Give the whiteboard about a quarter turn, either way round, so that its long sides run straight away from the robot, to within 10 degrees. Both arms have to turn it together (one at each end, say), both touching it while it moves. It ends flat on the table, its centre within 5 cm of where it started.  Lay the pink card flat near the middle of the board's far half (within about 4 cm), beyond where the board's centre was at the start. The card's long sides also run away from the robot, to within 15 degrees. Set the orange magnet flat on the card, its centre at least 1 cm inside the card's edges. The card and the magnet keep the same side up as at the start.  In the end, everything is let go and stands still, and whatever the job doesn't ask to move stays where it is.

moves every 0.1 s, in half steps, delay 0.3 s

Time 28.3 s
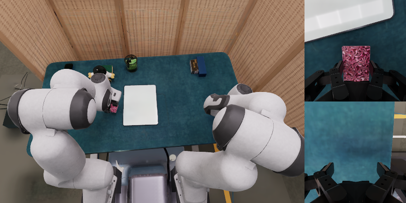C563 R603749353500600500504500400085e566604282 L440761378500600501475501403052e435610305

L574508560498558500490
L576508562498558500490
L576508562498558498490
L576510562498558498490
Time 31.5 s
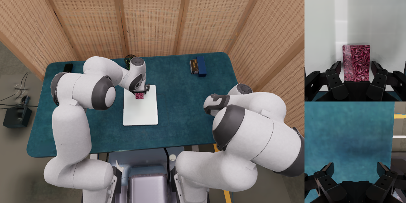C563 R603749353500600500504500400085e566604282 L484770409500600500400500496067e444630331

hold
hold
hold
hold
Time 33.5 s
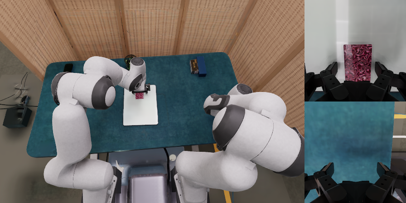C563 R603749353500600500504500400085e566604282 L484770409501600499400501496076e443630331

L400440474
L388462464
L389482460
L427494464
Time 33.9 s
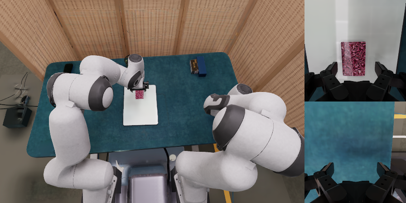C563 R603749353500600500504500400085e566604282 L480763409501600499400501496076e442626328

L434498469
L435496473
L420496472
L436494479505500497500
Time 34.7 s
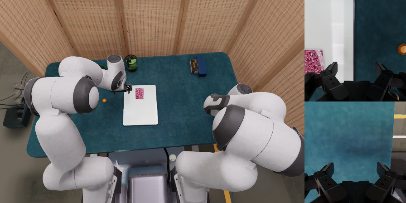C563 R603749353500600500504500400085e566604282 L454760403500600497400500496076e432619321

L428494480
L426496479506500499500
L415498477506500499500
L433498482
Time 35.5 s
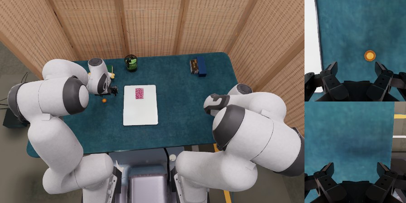C563 R603749353500600500504500400085e566604282 L432761398501600497400501495076e425617317

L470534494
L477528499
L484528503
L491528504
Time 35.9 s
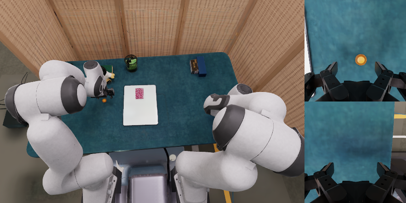C563 R603749353500600500504500400085e566604282 L426763395501600498400501495076e424617317

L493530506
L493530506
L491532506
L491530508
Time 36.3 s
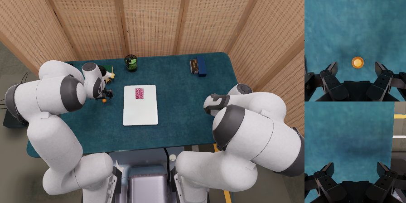C563 R603749353500600500504500400085e566604282 L425766395502600498400501495076e423618318

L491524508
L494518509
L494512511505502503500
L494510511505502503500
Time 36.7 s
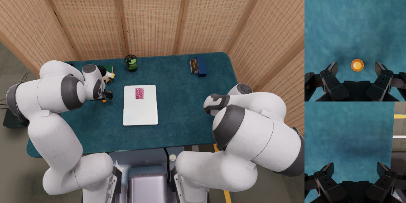C563 R603749353500600500504500400085e566604282 L424769394502600498400502495076e422620320

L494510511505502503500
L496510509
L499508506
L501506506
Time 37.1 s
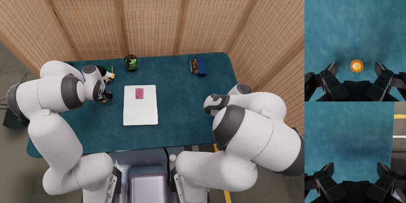C563 R603749353500600500504500400085e566604282 L424770394502600498400501496076e422620321

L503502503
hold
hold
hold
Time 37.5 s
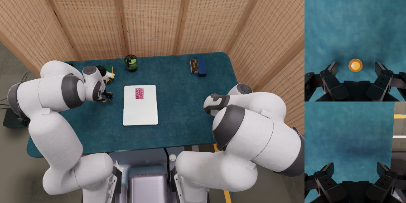C563 R603749353500600500504500400085e566604282 L424771395501600499400501496076e421621322

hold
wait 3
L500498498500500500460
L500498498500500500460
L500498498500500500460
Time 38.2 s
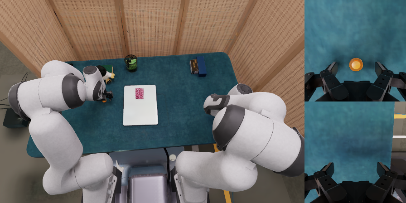C563 R603749353500600500504500400085e566604282 L424771396501600500400501496076e421621322

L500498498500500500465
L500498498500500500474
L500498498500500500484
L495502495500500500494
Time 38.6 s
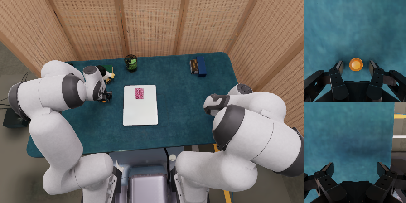C563 R603749353500600500504500400085e566604282 L424771396501600500400501496048e422621322

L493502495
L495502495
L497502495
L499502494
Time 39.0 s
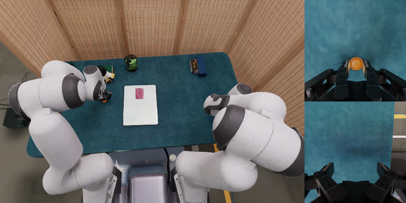C563 R603749353500600500504500400085e566604282 L424771396500600500400500496027e422621322

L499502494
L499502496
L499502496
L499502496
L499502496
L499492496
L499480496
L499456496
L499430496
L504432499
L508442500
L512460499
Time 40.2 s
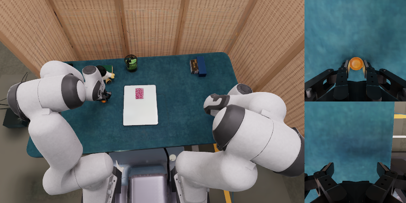C563 R603749353500600500504500400085e566604282 L423770395500600500400500495027e421620321

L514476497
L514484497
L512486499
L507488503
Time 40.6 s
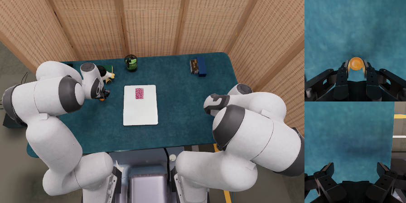C563 R603749353500600500504500400085e566604282 L422764395499600501400499496027e422617317

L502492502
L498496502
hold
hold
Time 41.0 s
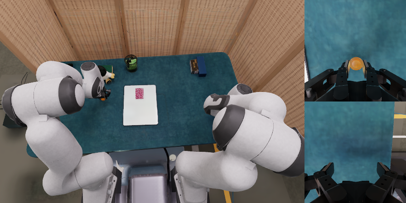C563 R603749353500600500504500400085e566604282 L424762395501600500400501496027e423616316

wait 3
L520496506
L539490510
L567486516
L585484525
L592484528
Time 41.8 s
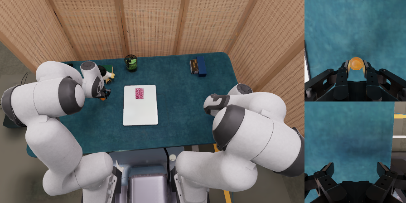C563 R603749353500600500504500400085e566604282 L424762395501600500400501496027e423616315

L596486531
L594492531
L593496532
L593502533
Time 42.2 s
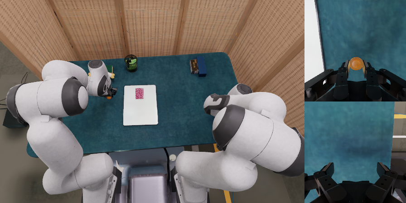C563 R603749353500600500504500400085e566604282 L436760397501600500400501498027e426616315

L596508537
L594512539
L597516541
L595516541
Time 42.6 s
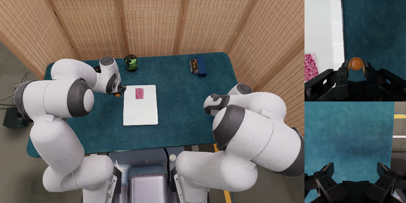C563 R603749353500600500504500400085e566604282 L450757400501600500400501498027e431616316

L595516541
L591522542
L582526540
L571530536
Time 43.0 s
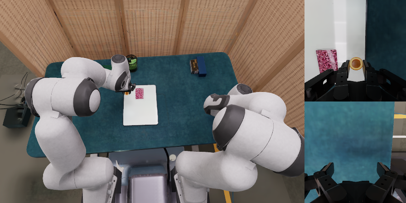C563 R603749353500600500504500400085e566604282 L465757403502600500400502497027e435618319

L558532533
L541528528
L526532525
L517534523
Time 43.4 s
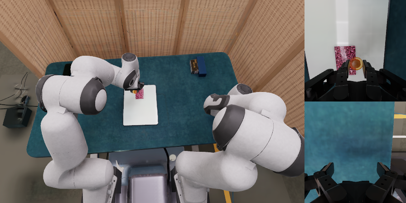C563 R603749353500600500504500400085e566604282 L477758406502600500400502497027e439621323

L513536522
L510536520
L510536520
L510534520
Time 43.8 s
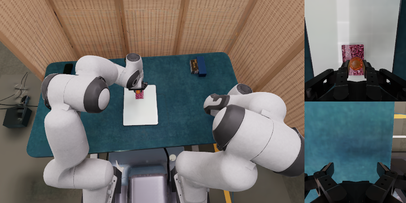C563 R603749353500600500504500400085e566604282 L481761407503600499400503497027e441624326

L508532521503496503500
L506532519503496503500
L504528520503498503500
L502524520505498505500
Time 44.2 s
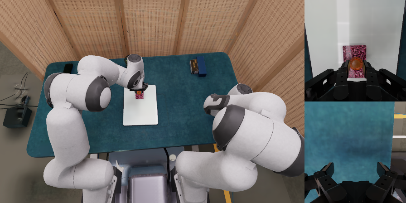C563 R603749353500600500504500400085e566604282 L483763407502600498400502497027e441626328

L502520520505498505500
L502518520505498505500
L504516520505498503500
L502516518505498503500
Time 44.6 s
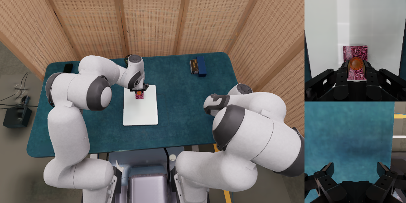C563 R603749353500600500504500400085e566604282 L483765407502600497400502497027e441627329

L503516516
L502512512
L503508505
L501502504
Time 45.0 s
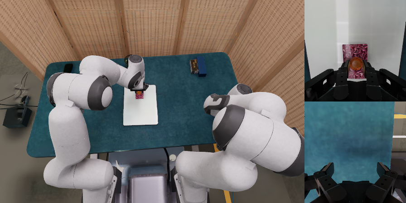C563 R603749353500600500504500400085e566604282 L483766409501600498400501497027e442628330

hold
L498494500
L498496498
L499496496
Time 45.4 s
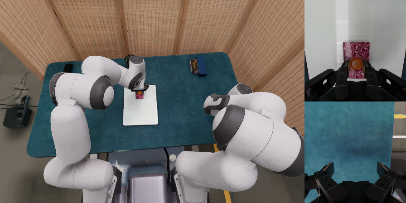C563 R603749353500600500504500400085e566604282 L483768410501600499400501496027e442629331

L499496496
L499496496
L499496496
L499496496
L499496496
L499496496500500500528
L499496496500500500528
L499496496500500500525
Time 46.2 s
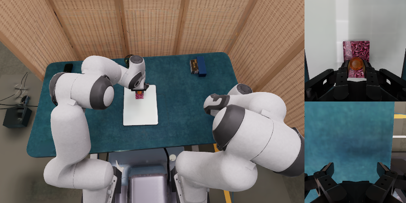C563 R603749353500600500504500400085e566604282 L483768410501600500400501496027e442629331

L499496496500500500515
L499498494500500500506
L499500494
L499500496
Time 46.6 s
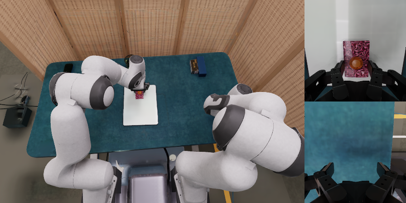C563 R603749353500600500504500400085e566604282 L483767410501600500400501496052e442629331

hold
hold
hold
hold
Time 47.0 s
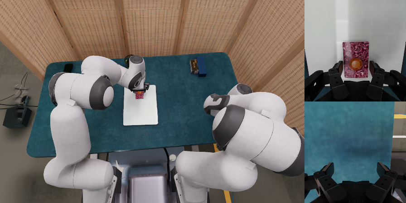C563 R603749353500600500504500400085e566604282 L483767410501600500400501496055e442629330

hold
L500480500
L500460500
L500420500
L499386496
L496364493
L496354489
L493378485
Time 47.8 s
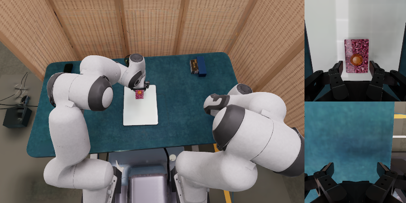C563 R603749353500600500504500400085e566604282 L484762411501600501400501496055e442626328

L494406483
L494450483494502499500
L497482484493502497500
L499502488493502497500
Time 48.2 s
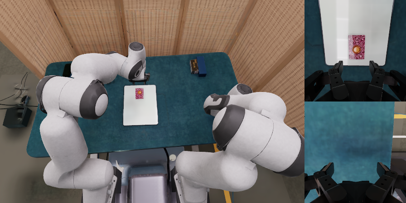C563 R603749353500600500504500400085e566604282 L484741412500600502400500495055e441618319

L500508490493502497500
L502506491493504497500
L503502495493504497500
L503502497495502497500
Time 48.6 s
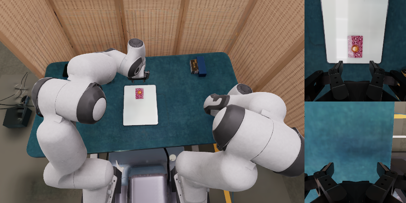C563 R603749353500600500504500400085e566604282 L483737411499600502400499494055e440616315

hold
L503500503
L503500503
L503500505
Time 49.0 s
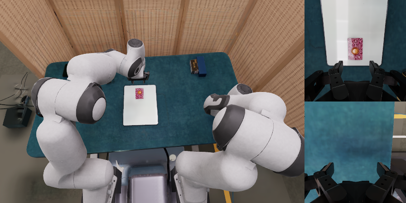C563 R603749353500600500504500400085e566604282 L483737409500600500400500495055e440616315

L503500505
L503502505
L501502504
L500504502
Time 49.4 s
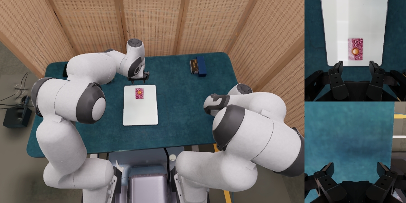C563 R603749353500600500504500400085e566604282 L483737409501600500400501496055e440616315

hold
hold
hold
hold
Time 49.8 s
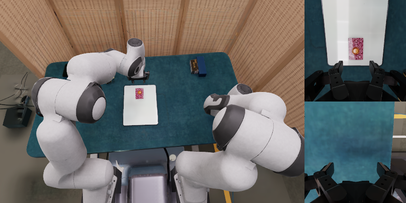C563 R603749353500600500504500400085e566604282 L483737410501600500400501496055e440616315

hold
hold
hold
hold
